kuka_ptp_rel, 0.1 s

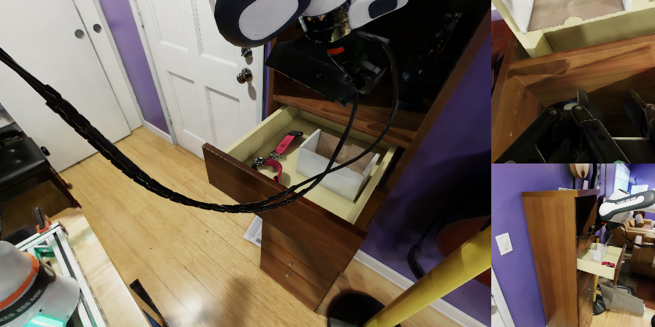R joints -19 9 -7 -101 18 144 -27, 684 -299 83, 57 -10 -82, 19 98 1, 43. Camera 225 -475 318, 49 53 -70, 71 -70 -3

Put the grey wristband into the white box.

PTP_REL {A1 0.03, A2 1.82, A3 0.09, A4 2.05, A5 0.29, A6 0.52, A7 0.11}
